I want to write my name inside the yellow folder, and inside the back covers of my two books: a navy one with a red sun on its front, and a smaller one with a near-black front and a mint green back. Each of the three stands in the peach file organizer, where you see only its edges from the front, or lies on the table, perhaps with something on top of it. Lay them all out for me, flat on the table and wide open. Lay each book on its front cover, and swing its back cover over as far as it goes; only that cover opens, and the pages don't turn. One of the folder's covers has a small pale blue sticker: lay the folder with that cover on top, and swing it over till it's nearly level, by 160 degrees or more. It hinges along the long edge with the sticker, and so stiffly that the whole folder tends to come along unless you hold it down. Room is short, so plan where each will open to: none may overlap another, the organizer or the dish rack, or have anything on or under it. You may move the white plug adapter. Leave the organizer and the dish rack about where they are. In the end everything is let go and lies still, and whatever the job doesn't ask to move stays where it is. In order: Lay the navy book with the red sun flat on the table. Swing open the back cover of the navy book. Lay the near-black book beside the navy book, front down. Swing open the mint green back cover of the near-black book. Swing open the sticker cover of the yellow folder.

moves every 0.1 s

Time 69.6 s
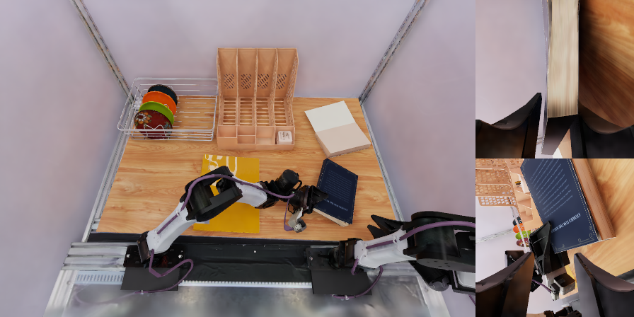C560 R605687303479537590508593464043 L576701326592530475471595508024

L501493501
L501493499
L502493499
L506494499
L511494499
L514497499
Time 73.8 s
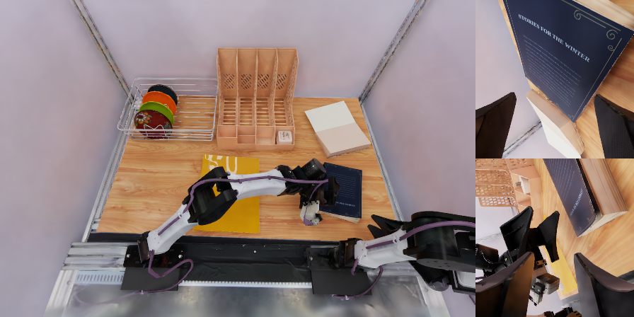C560 R606687303479537590508593464043 L579697332574566490436575515078

L463491496494500506500
L467493494494500506500
L475496493494501506500
L479509489494501507500
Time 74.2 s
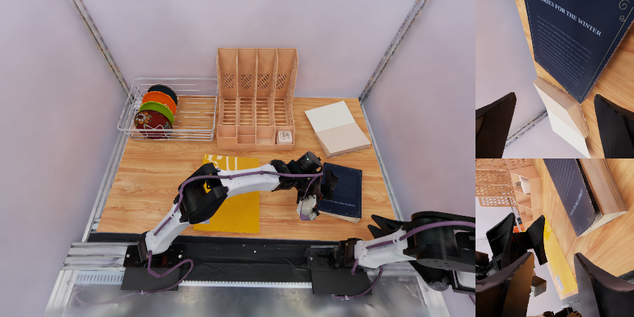C560 R606687303479537590508593464043 L576689335577563491438577515078

L479523486493502510500
L479526487493502511500
L479526487493501511500
L480523488493501510500
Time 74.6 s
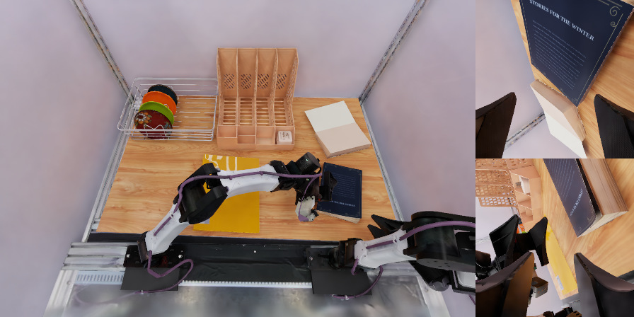C560 R606687303479537590508593464043 L574692333575565489436576514078

L483518490494501508500
L489508494496500506500
L494500497498500503500
L497497500
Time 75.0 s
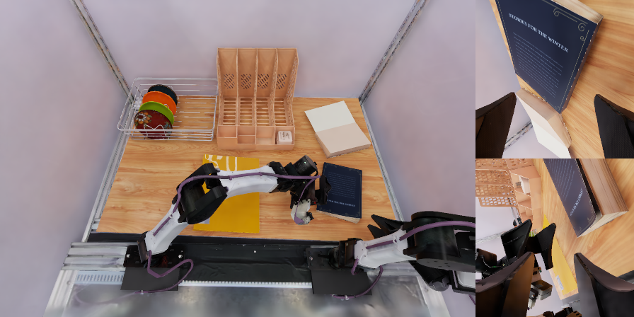C560 R606687303479537590508593464043 L570696331571569486432572512078

L500497501
L501498501
L502500502
L502499502
L502499502
L502499502
L502499501
L502499501
L502499501
L502499501
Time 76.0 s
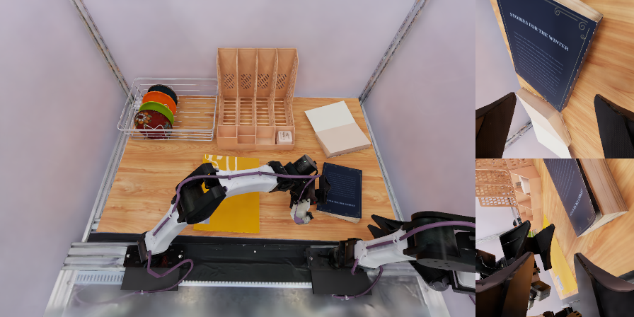C560 R606687303479537590508593464043 L570695331571569486432572512078

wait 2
L501502500
L501502500
R501504502500502495500 L494494490499494502500
R503508504500503490500 L487485481498488504500
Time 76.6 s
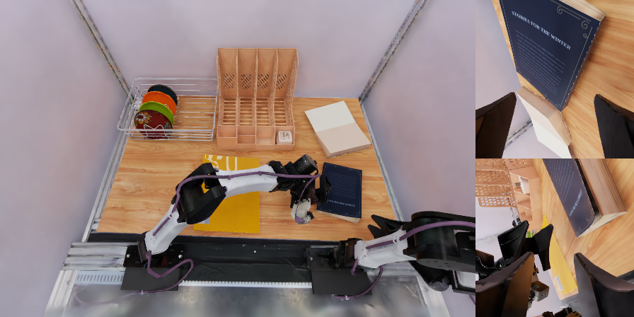C560 R606687303480538590509593464043 L570694331571569487431572509078

R504510505499504486500 L481479475498485506500
R503511506499505484500 L477473466499483506500
R505512507499506483500 L474473462499481507500
R506513507500507484500 L470483465498480509500
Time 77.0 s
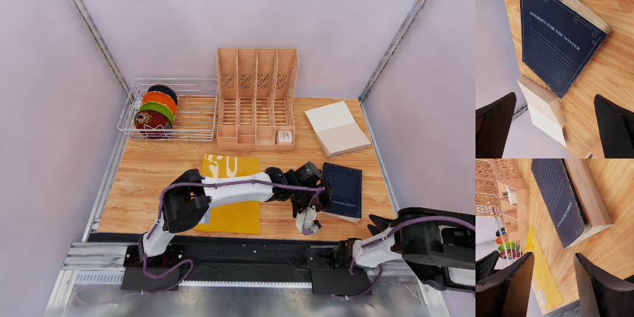C560 R607690304490542590521590461043 L566683322571570495430571499078

R507513507500506485500 L465492468498478510500
R508513507500506485500 L462497470498477511500
R508512507500505485500 L458499470499477511500
R507509506501504489500 L467501479500482509500
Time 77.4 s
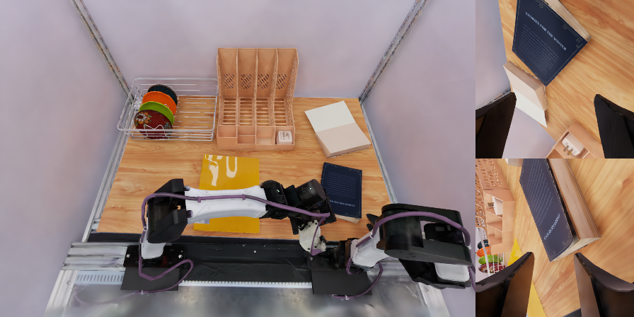C560 R608694305500544590531586458043 L559677311567574505427567485078

R506508506502501497500 L466501480501482507500
R506509506503498504500 L463502480501481507500
R504511508504495510500 L457504474501480508500
R505508506503496507500 L465502477502484507500
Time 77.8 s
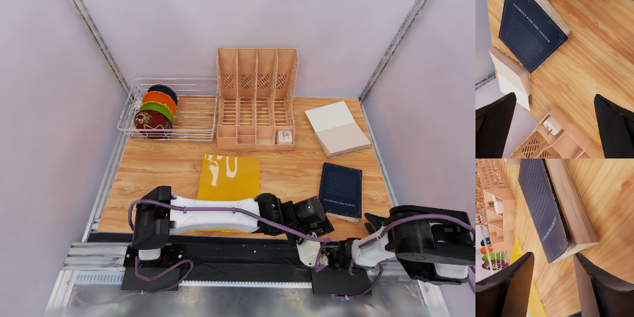C560 R607697307494542591526588461043 L551675303563576514428564474078

R508506505503496506500 L464501477503483505500
R508506505503496505500 L460503480504481505500
R507507507504495509500 L453506478504479506500
R505506506503496507500 L461505482504483505500
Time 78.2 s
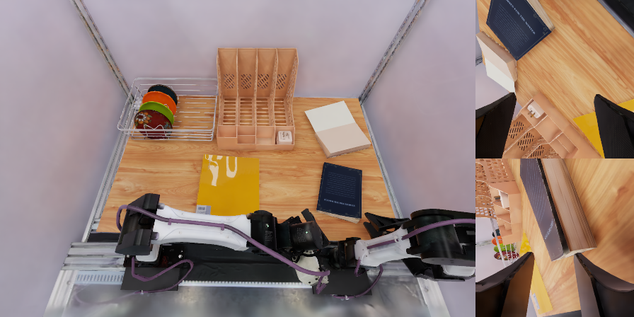C560 R609699309485539591519591464043 L543673294560577522431563465078

R503503505502497503500 L459504484505482504505
R502501504502497501500 L456506487506480504505
R501500505502497501500 L449508483507478504500
R501500504502498501500 L458507487507483504500
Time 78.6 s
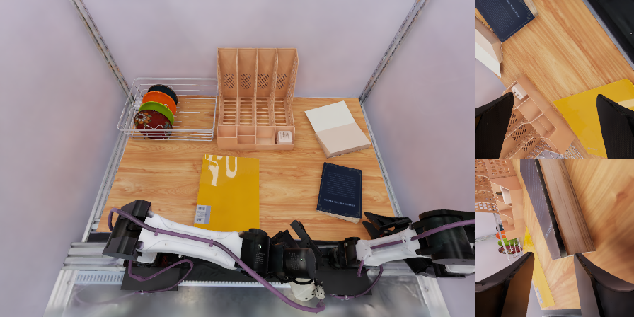C560 R609700310480538590517592465043 L534672286555578531436563456083

R500499503 L456508490508482502500
R501498502 L453509495509480501500
R501498502 L446511493511478501500
R501498502 L444511492512478500500
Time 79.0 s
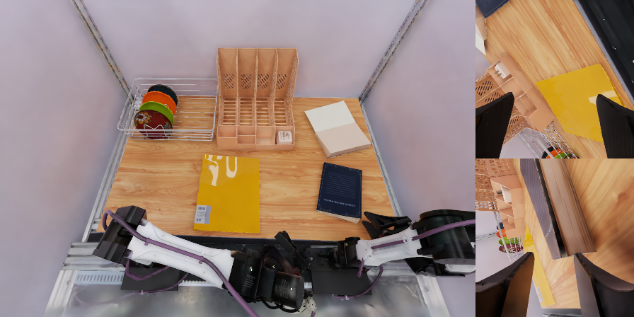C560 R609700310480538590517592465043 L523674280550576541443564449083

R501499502 L443511496514477499500
R501499502 L445511503515478498500
L444511509516478497500
L443511513517478496500
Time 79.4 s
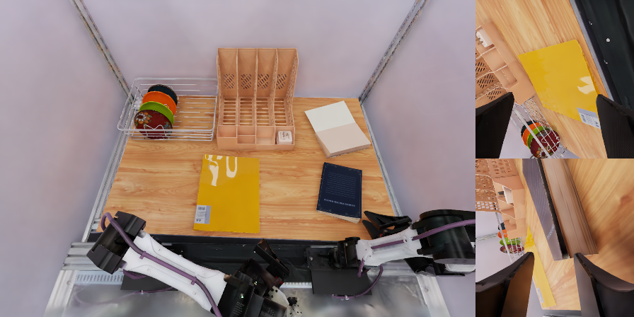C560 R609700310480537591517593466043 L510678276542573554454569444083

L448509515517480495500
L449508519518480494500
L449507523519481493500
L452507524520483494500
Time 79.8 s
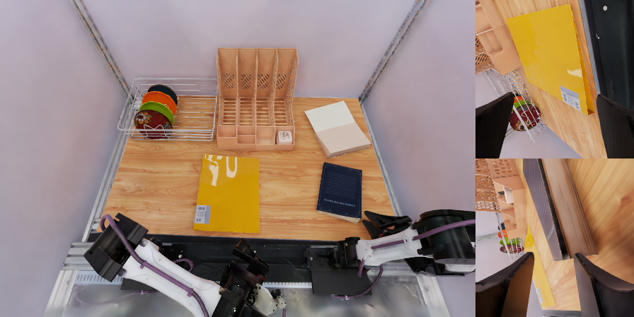C560 R609700310480536591517593467043 L497683278534566567469575442083

L451506527521484495500
L452505529521485495500
L454505530521486496500
L453503532522487497500
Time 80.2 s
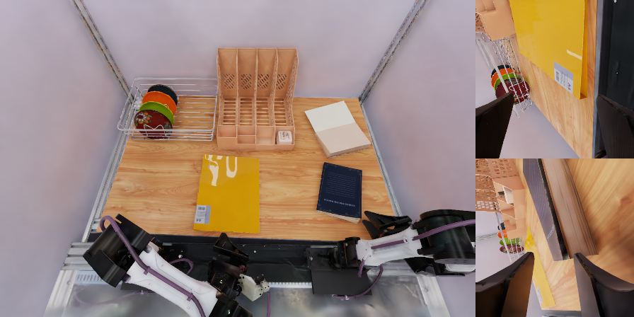C560 R609700310480536591517593467043 L484686283525558578485582444083

L454500533523488497500
L454498533523489498500
L455499534523491498500
L459500533521493498500
